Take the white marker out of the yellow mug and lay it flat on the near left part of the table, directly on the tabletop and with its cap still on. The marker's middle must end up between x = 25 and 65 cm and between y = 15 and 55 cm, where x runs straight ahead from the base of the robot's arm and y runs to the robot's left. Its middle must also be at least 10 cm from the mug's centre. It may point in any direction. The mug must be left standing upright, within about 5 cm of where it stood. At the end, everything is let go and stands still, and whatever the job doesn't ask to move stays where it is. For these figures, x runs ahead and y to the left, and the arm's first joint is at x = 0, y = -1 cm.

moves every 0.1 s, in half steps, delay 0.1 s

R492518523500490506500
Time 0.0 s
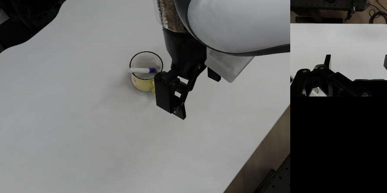C563 R520628315516596476434492425089e615543280

R485534547502480510500
R480548567503472514500
R478558580503468514500
R479562585503466514500
R477560584504466515500
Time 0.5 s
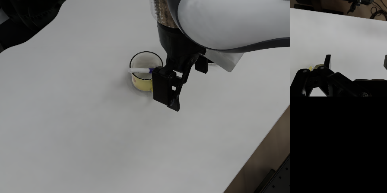C563 R517634323512597478446488417089e612543283

R477560584504466515500
R479558585504466515500
R480556584506466514500
R480558584506466514500
R477560584506466514500
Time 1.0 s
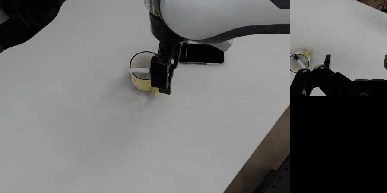C563 R512646337505598482465485407089e605543289

R477560581506466514500
R477560581504464515500
R476560582506464517500
R474558581504466515500
R470560580503466517500
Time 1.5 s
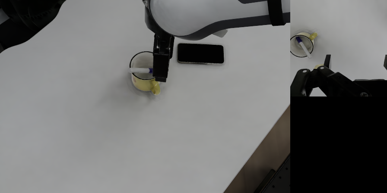C563 R508658351499599485488485402089e598545296

R466560578502466518500
R463558575502468518500
R463562575502468518500
R460564576500466520500
R460564573499468518500
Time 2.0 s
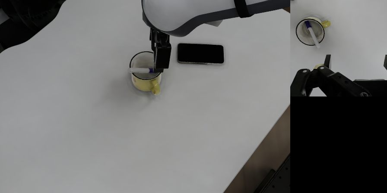C563 R505670363493599487510488401089e590549304

R460568573500468520500
R460570573500466520500
R459570568502466518500
R457574564500466520500
R457576559500468520500
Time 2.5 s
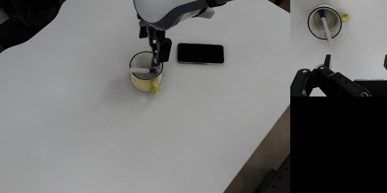C563 R501683374486598486532491406089e582555314

R458574554500470520500
R464554543500478517500
R466546532500480514500
R469538523500482514500
R471534519500484514500
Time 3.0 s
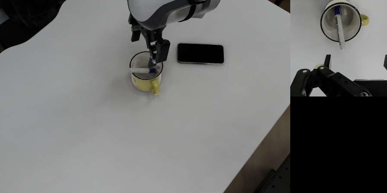C563 R497696381481597484548495413089e577563323

R475532517500488514500
R478526517500490511500
R480522517499492510500
R480518514500492508500
R480516514499492510500
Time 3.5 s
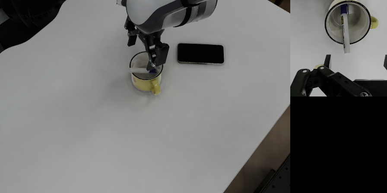C563 R496702382479596482555497417089e575567327

R480516514500494511500
R480514514499494510500
R483510514500496508500
R485504513500498506500
R485500510500500506500
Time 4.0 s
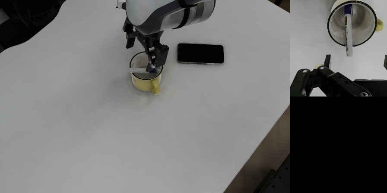C563 R495705383478596482559498419089e575569329

R486496509500500506500
R486496509500500506500
R487496510
R489498509
R493500507
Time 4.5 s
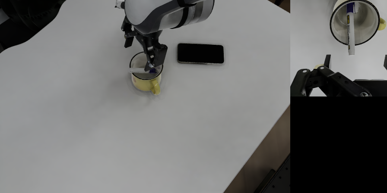C563 R494704383476595482559499419089e575569330

R497502503
hold
hold
hold
hold
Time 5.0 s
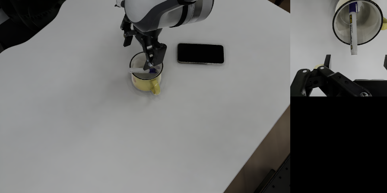C563 R493705384475595482559500419089e574570331

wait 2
R499520496500498500500
R494540492500494500500
R488560486500494500500
R486572486500494500500
R486560492
R487542496
R490520502500498500460
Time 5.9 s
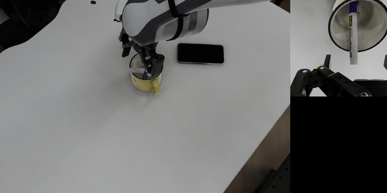C563 R492714381476595481561500421089e572575333

R493506502500498500460
R496500501500498500460
R497498500500498500460
R499500499500500500460
R500500497500500500460
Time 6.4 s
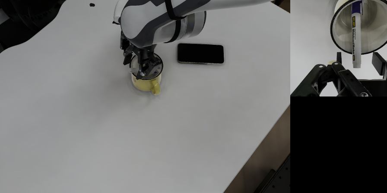C563 R491716382475595481562500421052e571577334

R500500497499500499460
R500500497499500499464
R501500499499500499473
R501500499499500499483
R501500499499500499486
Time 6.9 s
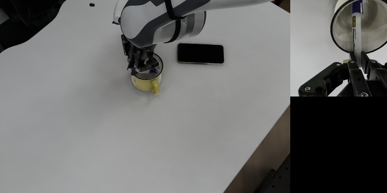C563 R491716382475595481562500421015e571577334

R501500499499500499486
R501500499499500499486
hold
hold
hold
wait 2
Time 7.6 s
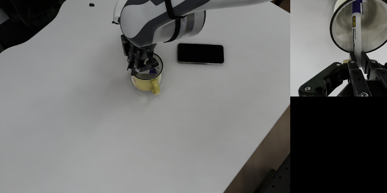C563 R491716381476595480562499421015e571576334

hold
R493484496
R487466490
R473430479508500491490
R463396469514500483490
R461366462525498471490
R464350459531500466490
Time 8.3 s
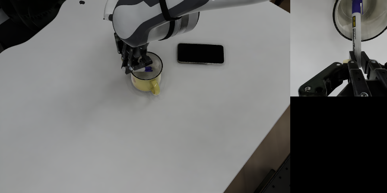C563 R486709379480596482562499421015e569574330

R483386472524500473490
R501430487515502484490
R520472505508502491490
R529498517506502494490
R526504514506500494490
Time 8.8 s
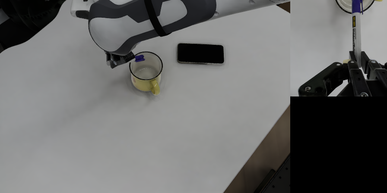C563 R480692374491599492562499421015e568566318

R518504507
R511502500
R506500497
R503498497
R500496497
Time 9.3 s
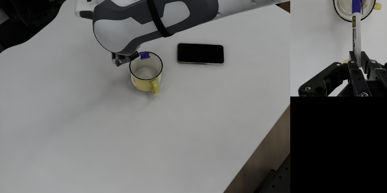C563 R482693376494600494562499422015e568566318

R500494497
R499494499
R499494499
R499496499
hold
hold
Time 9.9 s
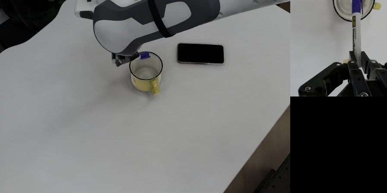C563 R482692375493600494562499422015e568566318

hold
hold
hold
hold
hold
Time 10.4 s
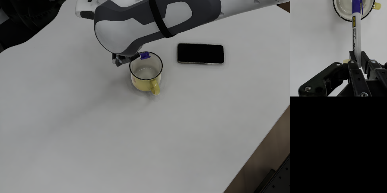C563 R483692375493600494562500422015e569565318

hold
R518504479500498500490
R538508456500494500490
R551510438500492500490
R557514424500488500490
R555514417501486499490
R551516419501486499490
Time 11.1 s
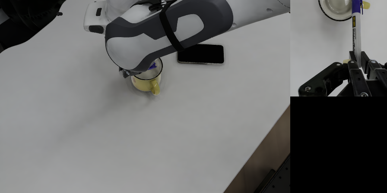C563 R488695367493600494564499423015e571562315

R544520417507486493490
R537524416513486487490
R530526418515488484490
R521530418518490484490
R519534421520492483490
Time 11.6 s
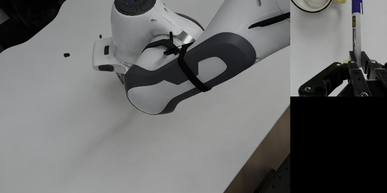C563 R495700350500600498571499429015e573559309

R516534429520492483490
R513536432521492484490
R508542435521492484490
R503544439521494484490
R499554441521494484490
